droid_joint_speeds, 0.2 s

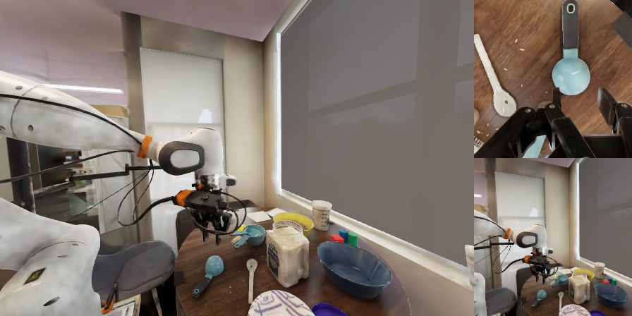R joints 7 -40 -8 -151 -5 112 -37, 340 -6 113, 2 2 -100, -66 75 0, 44. Camera 215 -456 400, 44 90 -6, 90 -44 -2

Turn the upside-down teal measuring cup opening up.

[-0.04, -0.12, -0.09, -0.11, -0.10, -0.04, -0.20, 0.50]
